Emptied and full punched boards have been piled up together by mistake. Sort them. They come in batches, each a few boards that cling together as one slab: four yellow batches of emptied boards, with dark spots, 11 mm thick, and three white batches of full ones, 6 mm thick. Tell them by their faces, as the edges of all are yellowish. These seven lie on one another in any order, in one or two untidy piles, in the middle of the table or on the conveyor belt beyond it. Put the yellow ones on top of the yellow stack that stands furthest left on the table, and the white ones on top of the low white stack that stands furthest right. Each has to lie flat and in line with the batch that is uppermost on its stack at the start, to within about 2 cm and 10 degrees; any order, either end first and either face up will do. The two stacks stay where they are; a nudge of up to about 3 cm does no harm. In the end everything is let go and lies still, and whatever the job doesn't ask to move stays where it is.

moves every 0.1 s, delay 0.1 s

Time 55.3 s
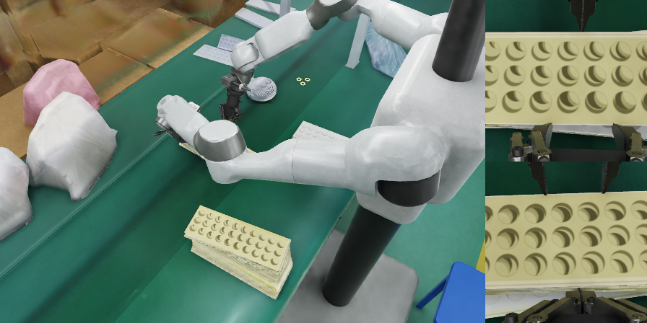C550 R484744491475592470422499563000e576617508 L468741470524591533580500441063e492640376

R494491483498498502500 L513492508
R496488480497498502500 L514489504
R497482471496498502500 L516483495502501499500
R499478465496498503500 L518478489502500499500
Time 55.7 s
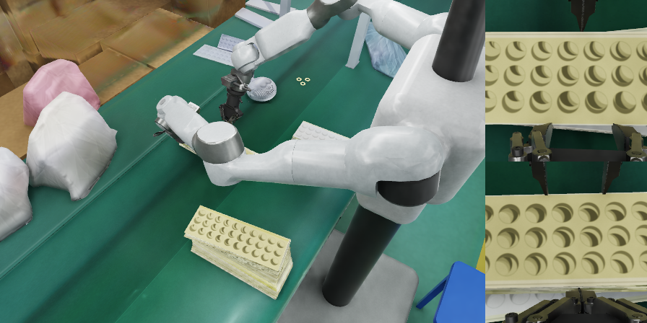C550 R485742487474592469422499562000e577616509 L469739466523592532581500441063e490638371

R500475459496497503500 L519476483502500499500
R502476457496496503500 L520477481
R502478459496496502500 L520479482502501499500
R502479458495497502500 L520480481502500499500
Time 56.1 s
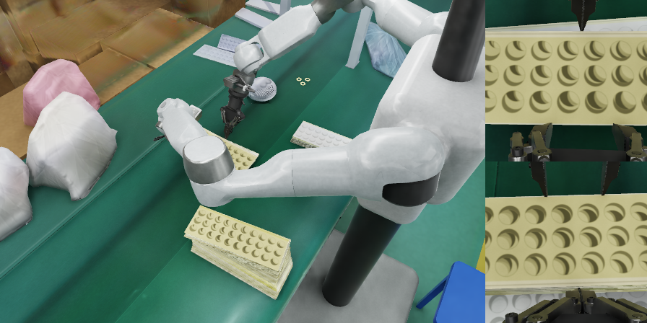C550 R487735476474590466420499560000e579611510 L472733454522592532583500444063e486634355

R502479457495497503500 L519480480502500499500
R503479455495496503500 L520480477502500498500
R502484466496497502500 L517484489
R501485465496497502500 L517485488502501499500
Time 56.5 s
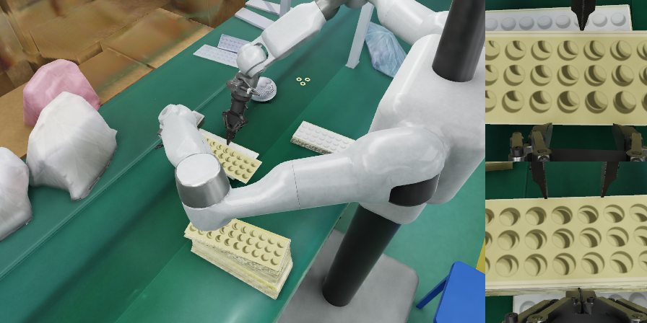C550 R489731464473589462418499557000e581609511 L475728442521592532584500446063e485630339

R502484460496497502500 L517485482501500500500
R503482453495497503500 L518484474
R502486465496497503500e503502502 L516489487
R503489464496497502500 L516492486501501499500
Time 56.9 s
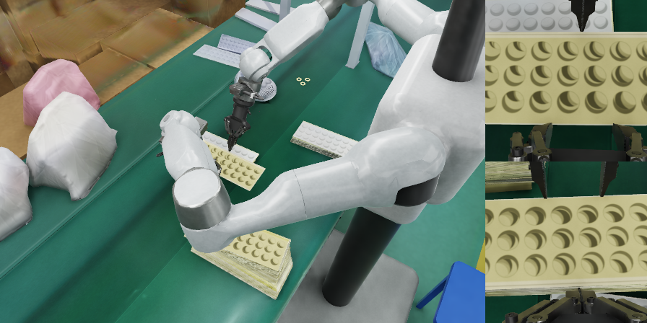C550 R491728454472587460417499556000e581608511 L477725432520593532585500448063e486628329

R503490459496497502500 L517493480501500499500
R504490451495496503500 L518494472501500499500
R505491450495496503500 L518495471501500499500
R506492450495496502500 L519496471501500499500
